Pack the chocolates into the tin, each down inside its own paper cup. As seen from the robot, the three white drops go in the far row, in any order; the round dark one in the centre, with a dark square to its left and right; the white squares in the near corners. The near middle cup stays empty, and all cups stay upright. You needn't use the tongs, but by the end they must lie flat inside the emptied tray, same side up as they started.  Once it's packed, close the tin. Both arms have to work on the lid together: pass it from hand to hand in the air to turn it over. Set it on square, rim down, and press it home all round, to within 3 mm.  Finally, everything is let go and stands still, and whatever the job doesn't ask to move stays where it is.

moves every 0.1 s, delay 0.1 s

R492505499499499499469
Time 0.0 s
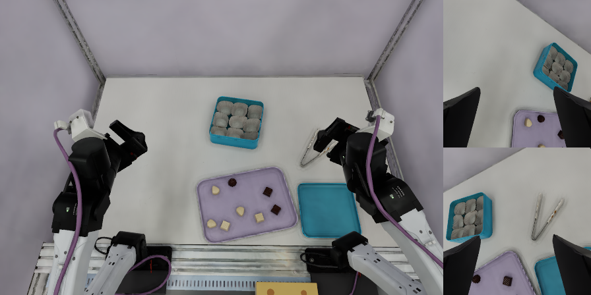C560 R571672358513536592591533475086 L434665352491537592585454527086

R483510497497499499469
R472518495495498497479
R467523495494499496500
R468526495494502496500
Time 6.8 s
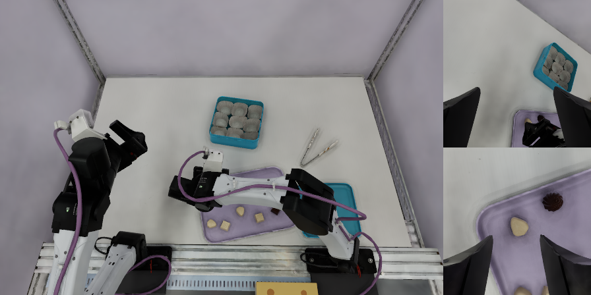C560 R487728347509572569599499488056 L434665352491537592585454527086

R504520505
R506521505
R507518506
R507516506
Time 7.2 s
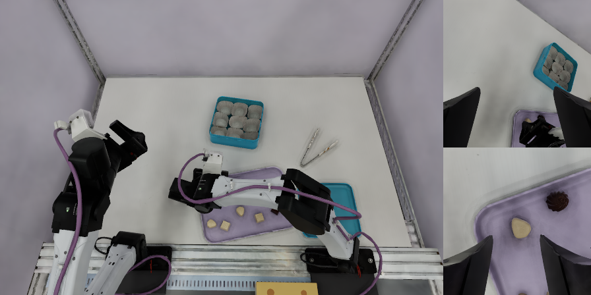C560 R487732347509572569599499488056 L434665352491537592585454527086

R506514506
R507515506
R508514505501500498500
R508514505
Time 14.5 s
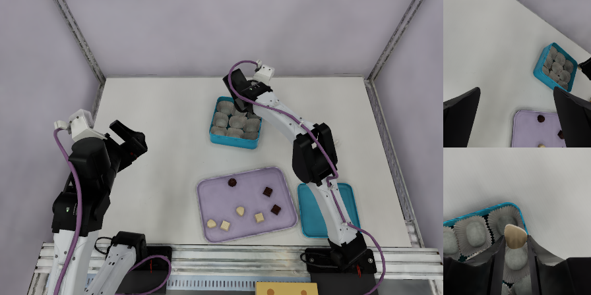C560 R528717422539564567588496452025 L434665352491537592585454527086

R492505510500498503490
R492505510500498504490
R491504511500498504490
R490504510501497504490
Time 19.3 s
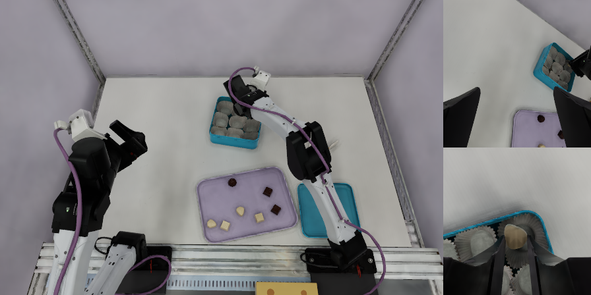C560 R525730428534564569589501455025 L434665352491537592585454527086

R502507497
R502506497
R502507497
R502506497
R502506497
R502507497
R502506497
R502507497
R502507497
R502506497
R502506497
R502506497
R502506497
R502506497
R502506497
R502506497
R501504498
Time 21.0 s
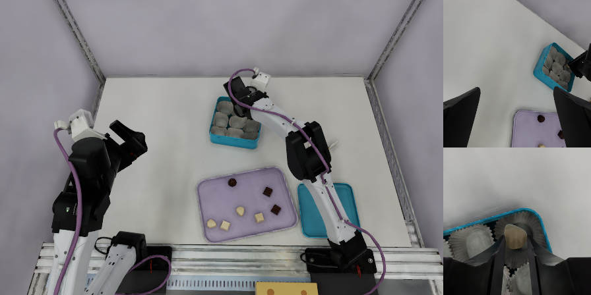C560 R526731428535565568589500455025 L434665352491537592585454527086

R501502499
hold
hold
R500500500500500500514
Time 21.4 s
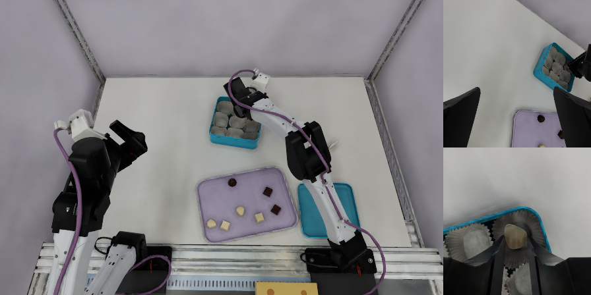C560 R526732427535565568589499455025 L434665352491537592585454527086

R500500500500500500505
hold
R500500500500500500495
hold
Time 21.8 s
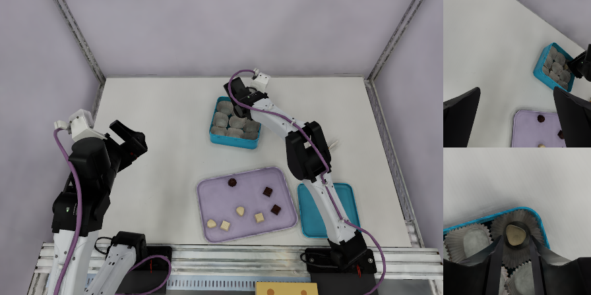C560 R526732427535565568589499455030 L434665352491537592585454527086

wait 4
R499491499501500501500
R499483499
R497465497502500501500
R496446497503500502500
R493430490505500503500
R493421485506500504500
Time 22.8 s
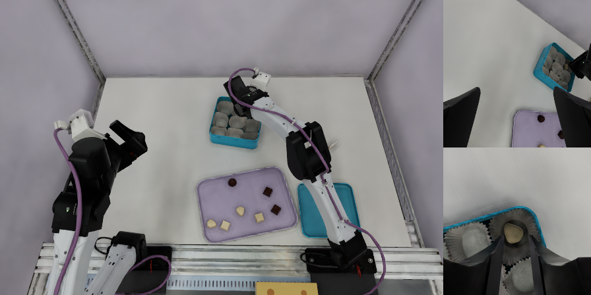C560 R526729427535565567589498455030 L434665352491537592585454527086

R493437468503499504500
R490449457502498504500
R488464448501497504500
R490475460501498504500
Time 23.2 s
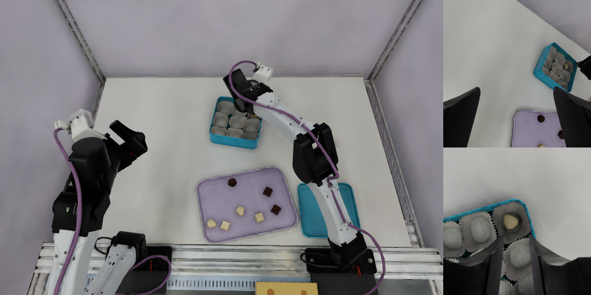C560 R526717420534566567590498457030 L434665352491537592585454527086

R489481463501499504500
R489483464501499505500
R490485456500499505500
R488479465502499506500
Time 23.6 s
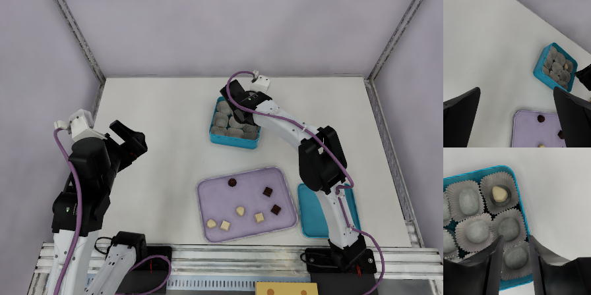C560 R525718408533569565591494459030 L434665352491537592585454527086

R487477465503499507500
R488480463502499506500
R491486454500498505500
R490485464501499505500
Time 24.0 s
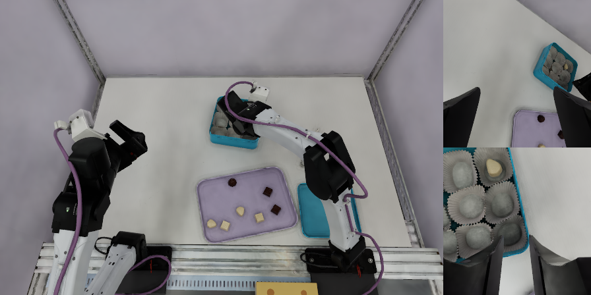C560 R523718397531570564592494462030 L434665352491537592585454527086

R490485463501499506500
R491486461501499506500
R493490453500499505500
R492487463501499505500
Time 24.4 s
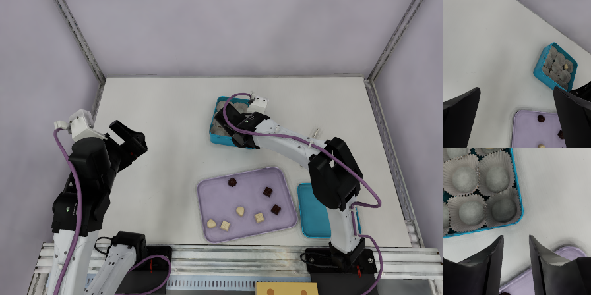C560 R521719386528572563594494465030 L434665352491537592585454527086

R491488463500499505500
R493490461500500505500
R495494452498499504500
R495492460499499504500
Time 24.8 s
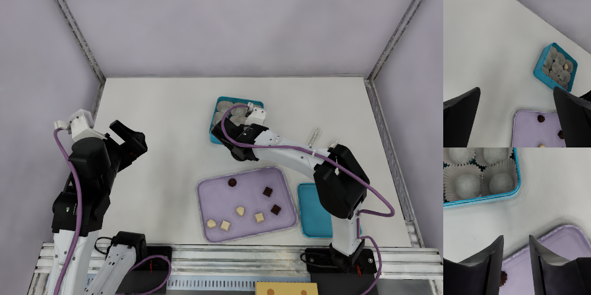C560 R519720375525574563595495468030 L434665352491537592585454527086

R495491460499499505500
R497492460499500505500
R497495452498500504500
R497493461499500503500
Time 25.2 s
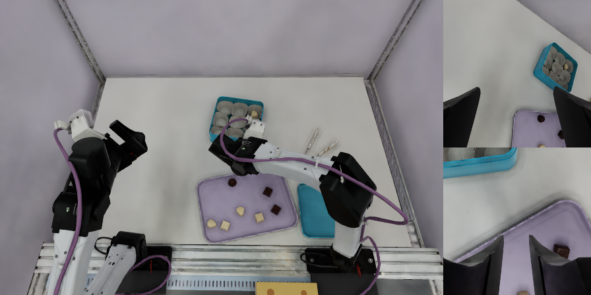C560 R517721364522575562596496471030 L434665352491537592585454527086

R497493461499500503500
R499494459498501503500
R500495451498500503500
R500493461498500503500
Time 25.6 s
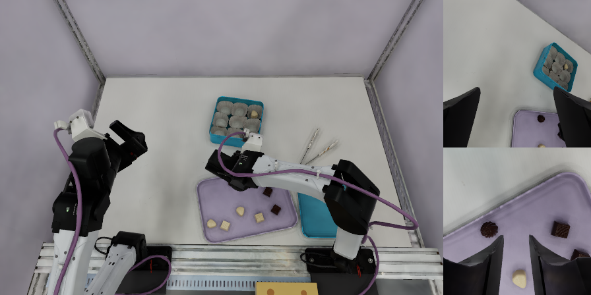C560 R514722353519577561596497474030 L434665352491537592585454527086

R501494461498500503500
R502494462498501502500
R502495461
R500496460498500502500
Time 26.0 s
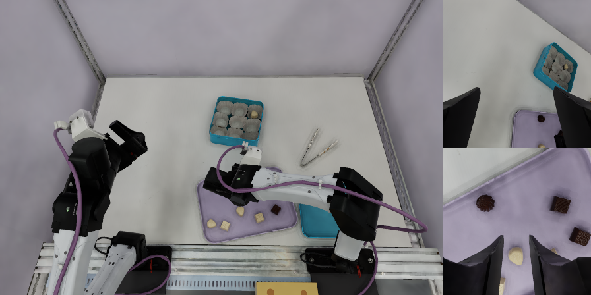C560 R513723342516578560597498476030 L434665352491537592585454527086

R502497467498501502500
R504498473498501502500
R504496478
R502497483
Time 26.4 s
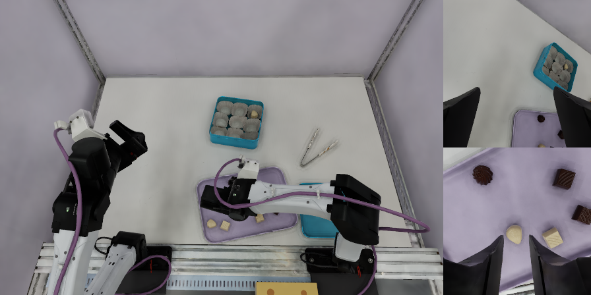C560 R511725333514580559598499479030 L434665352491537592585454527086

R501498488
R501499491
R501501492
R500503493
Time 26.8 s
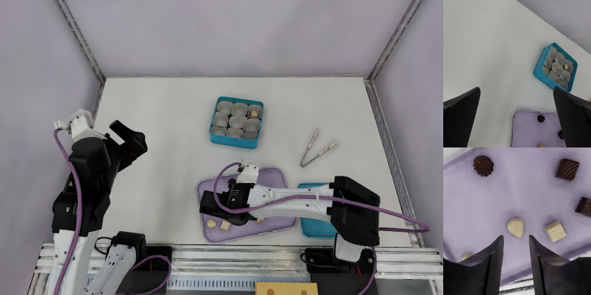C560 R510725331513580559598500478030 L434665352491537592585454527086

R499505494
R499506496
R500504496
R500501496
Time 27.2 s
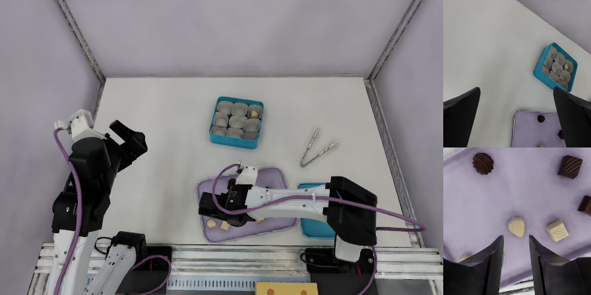C560 R509727331513580558598500478030 L434665352491537592585454527086

R502499495
R502499495
R502499495
R502499495
R503499495
R503499495
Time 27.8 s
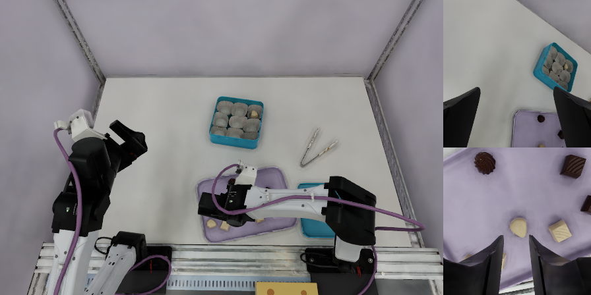C560 R509727331513580559598501478030 L434665352491537592585454527086

R503499496
R503499496
R503499496
R503499496
R503499496
R503499496
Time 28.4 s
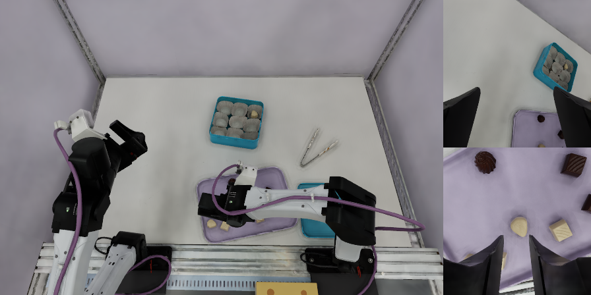C560 R508727330513580559597501478030 L434665352491537592585454527086

R504499497
R504499498
R503499500
R502499500
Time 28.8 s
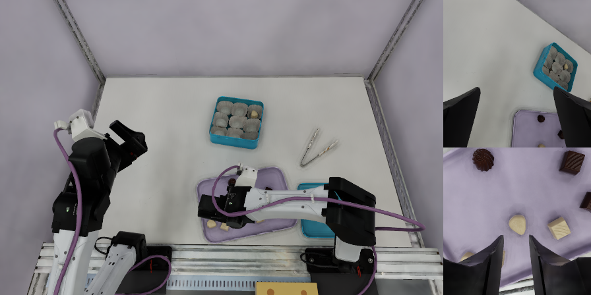C560 R509727330513580558597500477030 L434665352491537592585454527086

hold
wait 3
R501505501500500499526
R501511502500500499526
R501517504500500500519
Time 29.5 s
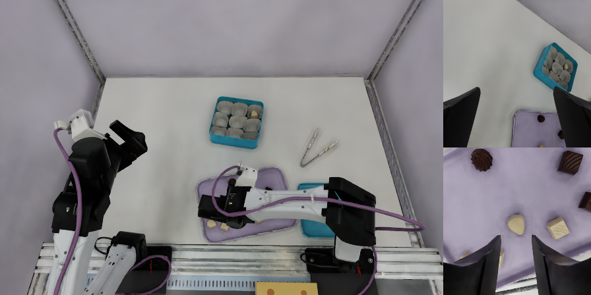C560 R509727329514580558597500477045 L434665352491537592585454527086

R501521505
R499519505
R497515506
R496512506
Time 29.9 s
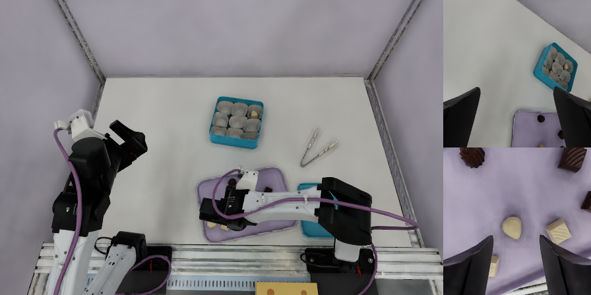C560 R510733329515580558597498477055 L434665352491537592585454527086

R498511506
R498511506
R499510506
R500510506
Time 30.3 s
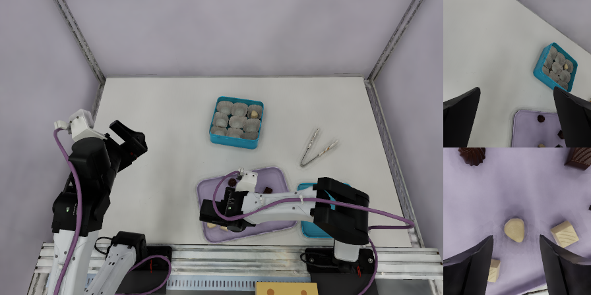C560 R509735329514580558597500477055 L434665352491537592585454527086

R500509506
R501507506
R500504506
R501503506
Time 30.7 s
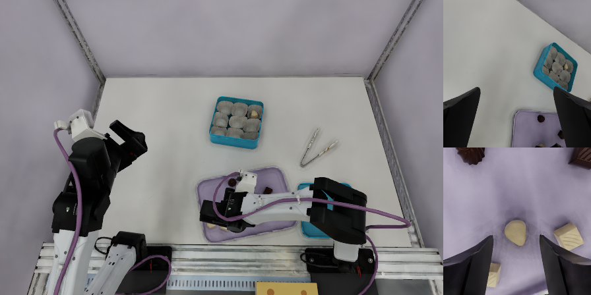C560 R509737330514580558597500477055 L434665352491537592585454527086

R501502505
R502502505
R502502505
R502502505
R502502505
R502502505
R502502505
R501502504
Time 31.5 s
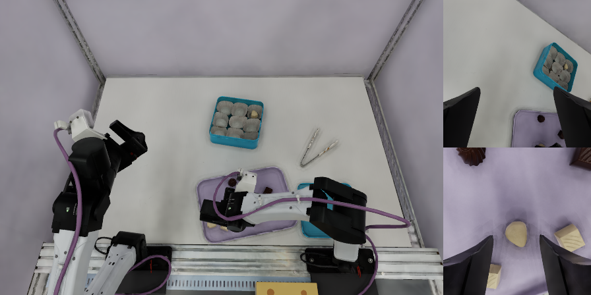C560 R509738330513580558597500477055 L434665352491537592585454527086

R500501502
hold
hold
hold
